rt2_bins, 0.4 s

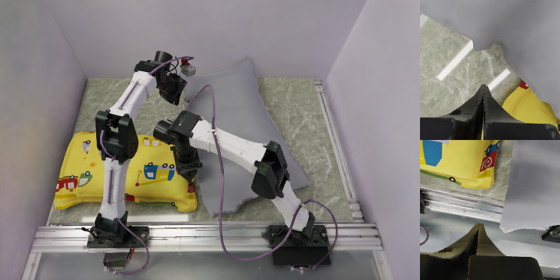R 159 65 159, -2 3 -100, 22 -97 -4, 0. L 496 124 137, 34 -40 -85, -70 -71 5, 0. Camera -175 6 965, 51 -1 -86, -1 -100 1

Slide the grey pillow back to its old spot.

0 128 128 128 128 127 128 255 128 128 130 128 128 128 255
